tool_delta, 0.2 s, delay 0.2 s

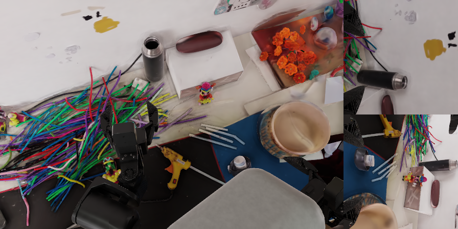R 290 884 77, -57 55 61, 76 7 64, 92. L -118 791 249, -12 41 91, 99 1 13, 92. Camera 1004, 0 97 26, 100 0 0

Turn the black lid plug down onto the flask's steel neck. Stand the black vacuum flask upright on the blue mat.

R488494511500500501500 L502517521501502500500
